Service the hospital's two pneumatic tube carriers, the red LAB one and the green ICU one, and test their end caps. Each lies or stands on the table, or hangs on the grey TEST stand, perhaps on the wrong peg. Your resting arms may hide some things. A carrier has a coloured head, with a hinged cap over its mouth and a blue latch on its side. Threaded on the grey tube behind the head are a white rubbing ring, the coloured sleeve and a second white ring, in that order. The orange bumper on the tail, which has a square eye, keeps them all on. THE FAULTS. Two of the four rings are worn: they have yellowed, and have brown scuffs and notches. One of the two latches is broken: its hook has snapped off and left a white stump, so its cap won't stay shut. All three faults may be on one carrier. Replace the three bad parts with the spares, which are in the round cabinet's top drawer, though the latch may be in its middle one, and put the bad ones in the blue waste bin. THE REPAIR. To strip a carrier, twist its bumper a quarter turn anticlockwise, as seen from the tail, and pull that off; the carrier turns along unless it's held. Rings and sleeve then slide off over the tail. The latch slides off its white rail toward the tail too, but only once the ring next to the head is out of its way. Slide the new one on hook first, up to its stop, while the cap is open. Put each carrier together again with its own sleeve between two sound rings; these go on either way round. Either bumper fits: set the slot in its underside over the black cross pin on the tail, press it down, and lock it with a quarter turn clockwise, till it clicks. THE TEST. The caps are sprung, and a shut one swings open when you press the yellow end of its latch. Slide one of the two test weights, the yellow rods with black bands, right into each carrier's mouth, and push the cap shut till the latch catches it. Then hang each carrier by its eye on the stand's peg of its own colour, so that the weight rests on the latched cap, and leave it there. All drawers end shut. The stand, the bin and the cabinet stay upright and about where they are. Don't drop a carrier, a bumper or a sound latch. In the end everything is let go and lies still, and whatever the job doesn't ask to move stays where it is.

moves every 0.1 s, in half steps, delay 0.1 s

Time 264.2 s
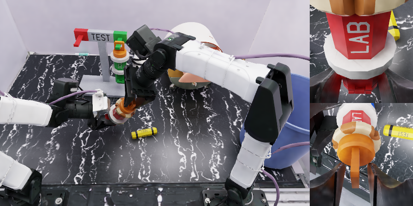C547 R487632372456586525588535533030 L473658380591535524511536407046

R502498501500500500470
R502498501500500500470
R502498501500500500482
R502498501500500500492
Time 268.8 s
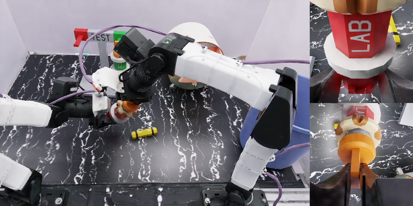C547 R492622368455585528480461590009 L473658379590537524511535407046

R488520505 L503494505
R477548508493500494492 L512478503512506493490
R475550510491500493492 L514474504513508491490
R479542507493500496492 L513474506513508491490
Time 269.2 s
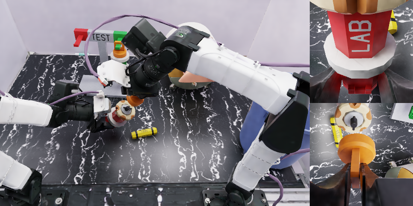C547 R493621368455585529480460589009 L472661379589539525512532406046

R484526504 L512478503510506492490
R491510502 L510482501508506494490
R496502501 L507488498505504495490
L503492497
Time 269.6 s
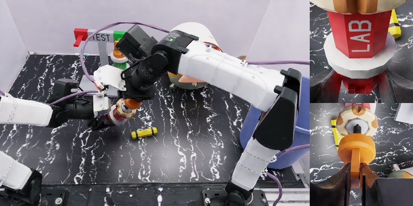C547 R491624370456585528480460590009 L473658380590536525512536407046

L501496496
hold
hold
hold
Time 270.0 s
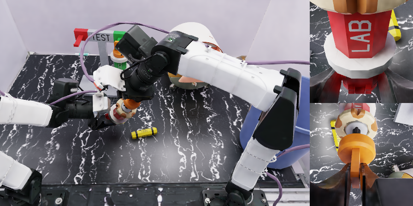C547 R491624369456585528480461590009 L473658380591534525511537408046

hold
hold
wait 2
R516492486
R531486471499500498492
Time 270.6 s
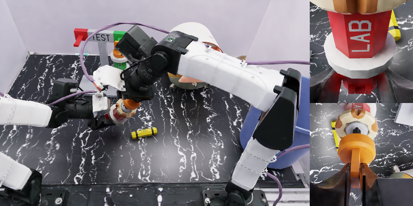C547 R491624369456586527480461590009 L473657380591534525511537408046

R548500455496500493492
R558512441492500490492
R564530434490500485492
R558552441485502477492
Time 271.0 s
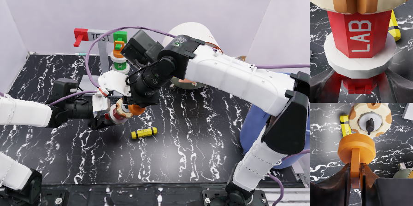C547 R497627362458588524478465591009 L473657380591534525511537408046

R551566450485504473492
R545574456483504471492
R536554468487504478492
R530556473488504476492
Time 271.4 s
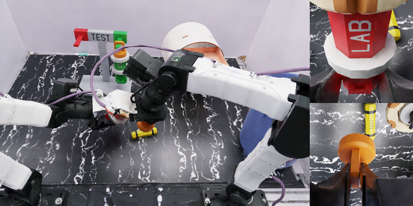C547 R503637355469594517476475594009 L473657380591534525511537408046

R528566474487506473492
R531586471482506466492
R525572478485504471492
R527570478485506471492
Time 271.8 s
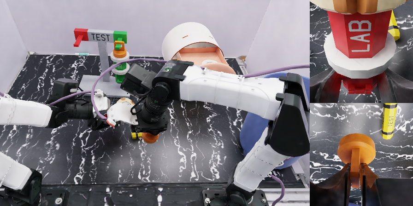C547 R506647352480598510476485596009 L473658379591535525511537408046

R530568475485508471492
R533572472486508469492
R538574469486508469492
R537564471487508473492
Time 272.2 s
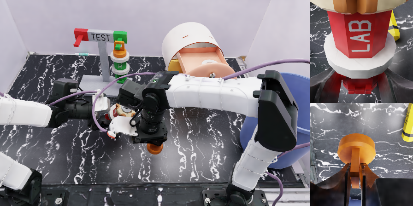C547 R510657349493600504478495597009 L473658379591535525511536408046

R529544479491506481492
R519538484495504486492
R511536489496502491492
R511530491498500491492
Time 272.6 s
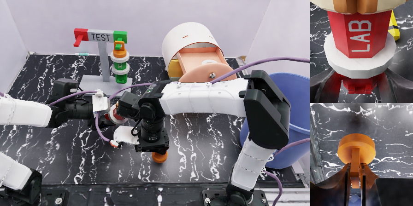C547 R513663346499600501481499598009 L473658379591535525511537408046

R508530494498500491492
R507528496498500493492
R507530496498500493492
R510526494498498493492
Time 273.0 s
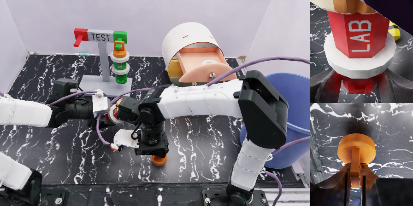C547 R513667346499600501482499598009 L473658380590535525511537408046

R507524496498498493492
R507524496498498493492
R507526496498498491492
R510524494498498491492
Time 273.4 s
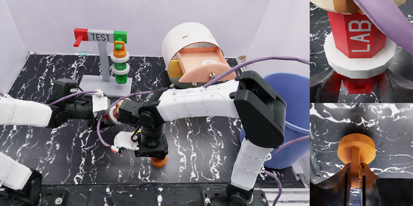C547 R512669346499600501482499598009 L473658380590535525511537408046

R510516494498498491492
R510510494498498493492
R512506495498498493492
R512508495498498491492
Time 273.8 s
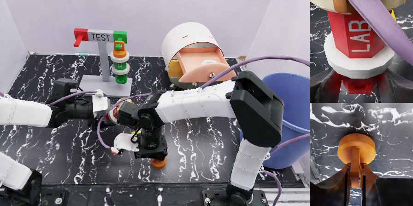C547 R512671346499600501482499598009 L473658380590535525511537408046

R514506494498498491492
R512506495498498491492
R509504496500498494492
R509500498
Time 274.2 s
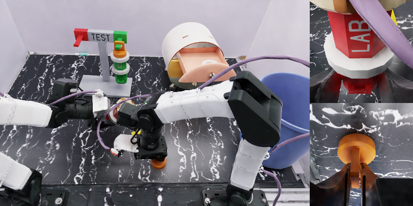C547 R512672346500600500481500598009 L473658380590535525511537408046

R509500498
R509500498
R507500498
R507500498
R507500498
R507500498
R505500497
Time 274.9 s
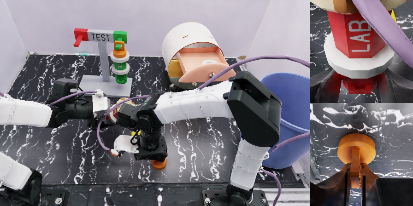C547 R513671346501600500481500598009 L473658380590535525511537408046

R504500499
R504500499
R504500499
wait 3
R502500499498502499540
R502500499498502499540
R500500500500502500540
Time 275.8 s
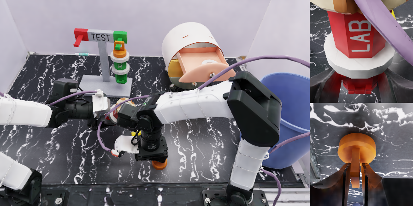C547 R515672345503600499481501598046 L473658380590535525511537408046

R490498506501500504540
R486498506503500505538
R486498506503500505524
R486498506503500505500
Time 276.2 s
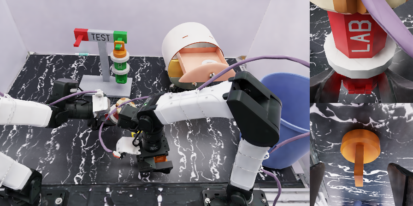C547 R515672345504600499481502598087 L473658380590535525511537408046

R488498507503500505500
R488498507503500505500
R488498507
R488466505
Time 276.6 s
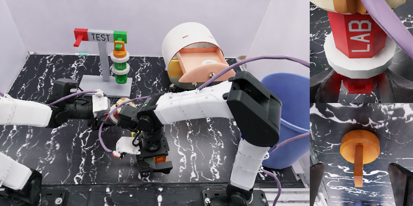C547 R514672345503600499481501598087 L473658380590535525511537408046

R491432504
R493404504500500506500
R501388502500500506500
R501394513498496529500
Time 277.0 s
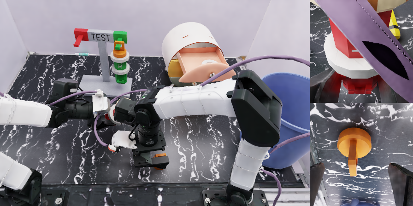C547 R510663347499600501481499598087 L473658380590535525511537408046

R495404526496494551500
R484414543499492570500
R469420552504488582500
R452426555510482586500
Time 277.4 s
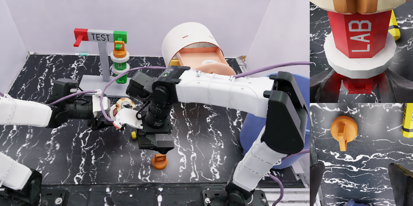C547 R510649354473596503484492598087 L473658380590535525511537408046

R436426559515478589500
R424418566520474593500
R419410569524472594500
R419410563528468588500
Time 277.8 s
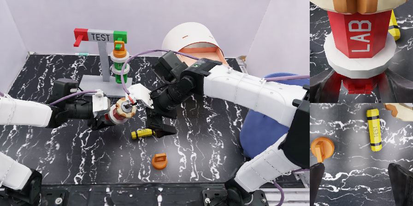C547 R504641364439579507486480597087 L473658380590535525511537408046

R421410553530466581500
R418430527525470561500
R415446506519474543500
R421466493513482528500
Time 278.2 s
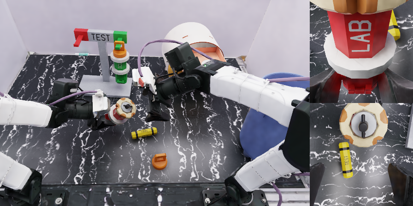C547 R495632372418557508485466593087 L473658380590535525511537408046

R428486489505486518500
R451488491503492513500
R470486496501496511500
R484482500502498509500
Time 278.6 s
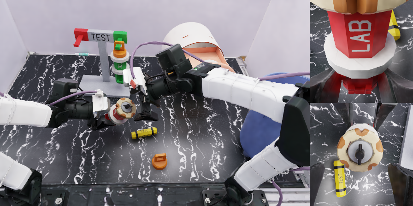C547 R487633371416554504482464591087 L473658380590535525511537408046

R487482501502498509500
R487482501502498509500
R488482499502498509500
R488484499502498507500
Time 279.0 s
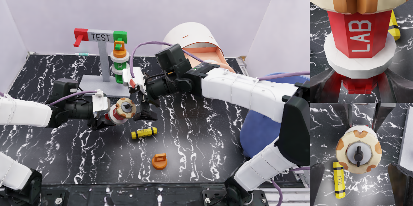C547 R487632371415553505482463591087 L473658380590535525511537408046

R490488497500498506500
R493490496
R497494497
R499496498
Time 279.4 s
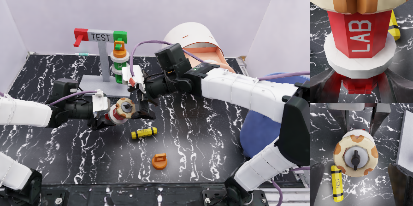C547 R486631371414551505483462591087 L473658380590535525511537408046

hold
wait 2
R495510503
R491520504501498502500
R490522506
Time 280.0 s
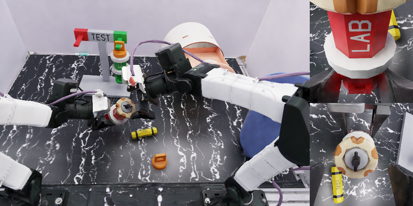C547 R485630371413549505483461591087 L473658380590535525511537408046

R488532505
R491542502498498499500
R494546500
R496544499496498499500
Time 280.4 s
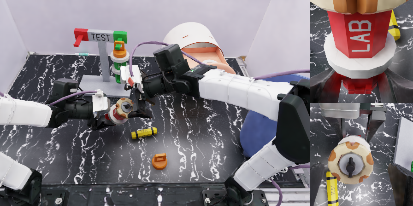C547 R483632372412547504483460590087 L473658380590535525511537408046

R496538501
R494538500496500501500
R494540500
R498538499
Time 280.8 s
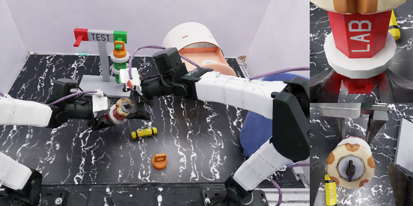C547 R481634373411546504483459590087 L473658380590535525511537408046

R501532498
R503526497
R504526495
R505528495
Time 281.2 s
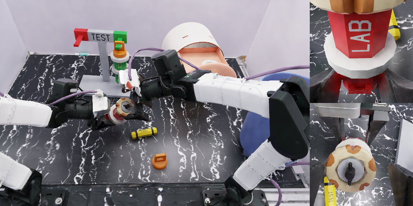C547 R481635374411545504483459590087 L473658380590535525511537408046

R505528495
R505524495
R503516497
R502506501
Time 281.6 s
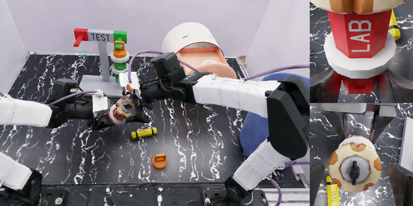C547 R481638373412546503483461591087 L473658380590535525511537408046

hold
hold
hold
R501500502500500500460
R501500502500500500460
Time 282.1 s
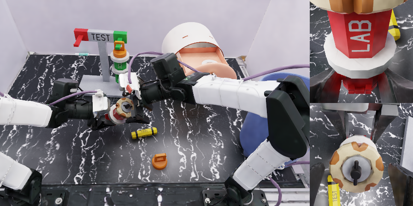C547 R481638373412547503483461591076 L473658380590535525511537408046

R502500501500500500460
R502500501500500500460
R502500501500500500460
R502500501500500500460
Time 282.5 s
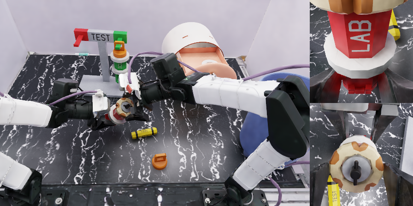C547 R481638373412547503483461591071 L473658380590535525511536408046

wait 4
R507488496
R513478491
R520466487
R525456484
R532446482
R532442482
